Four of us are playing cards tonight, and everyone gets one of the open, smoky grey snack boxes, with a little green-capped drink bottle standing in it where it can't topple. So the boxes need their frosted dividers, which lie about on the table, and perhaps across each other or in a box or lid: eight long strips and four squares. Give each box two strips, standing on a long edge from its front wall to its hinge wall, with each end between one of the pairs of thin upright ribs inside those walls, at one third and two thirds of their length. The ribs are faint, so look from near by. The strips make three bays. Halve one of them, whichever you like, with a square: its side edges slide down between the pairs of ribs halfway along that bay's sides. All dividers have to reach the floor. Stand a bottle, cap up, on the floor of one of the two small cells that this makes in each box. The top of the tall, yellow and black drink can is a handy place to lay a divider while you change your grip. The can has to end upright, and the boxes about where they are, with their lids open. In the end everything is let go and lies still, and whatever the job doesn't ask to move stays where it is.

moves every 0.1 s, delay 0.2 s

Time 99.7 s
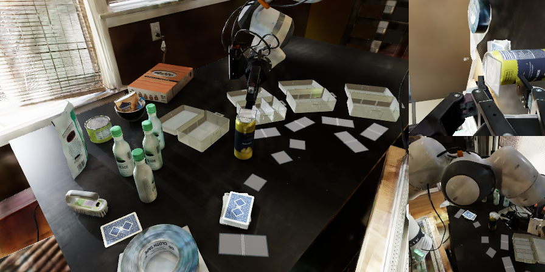C536 R526597417472529408504596529042e579506393

R505499504491498497500
R504494504495498496500
R502490503496498495500
R502489502497498495500
R503490500497498495500
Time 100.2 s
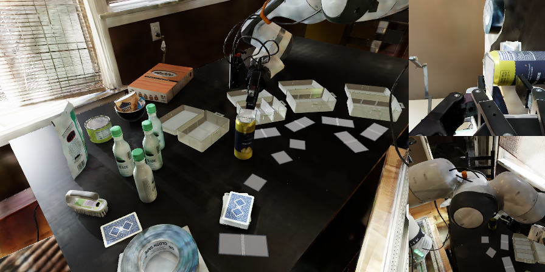C536 R527599417471516406500599517042e582520397

R504494500497498495500
R504498499498499496500
R504501499
R503503499
R503502499
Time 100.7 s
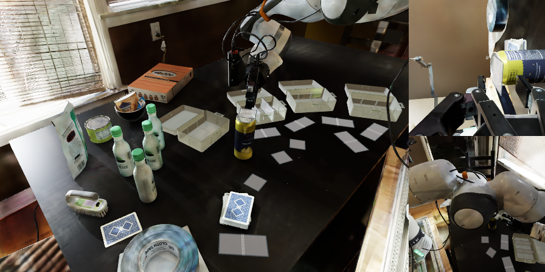C536 R526596418473515405504599514042e582520397

R502501499
hold
hold
hold
hold
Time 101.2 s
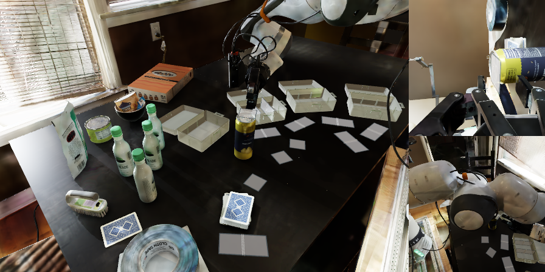C536 R527597418473515405505599514042e582521397

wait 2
R498500492
R496501483
R495502478
R495503476
R495503480
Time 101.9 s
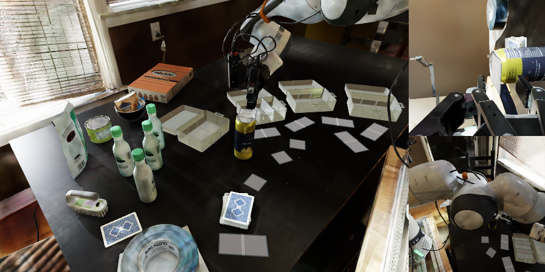C536 R527597417474514405505599513042e582520397

R497502485
R499502490503501501460
R500502493503501501460
R500503495503501501460
R499504495503502500471
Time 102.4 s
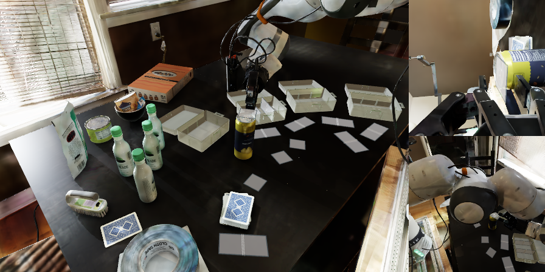C536 R526597412475513404504599512035e581517396

R499504495503502500481
R500503495502501500491
R501502494
R501502495
R502503497
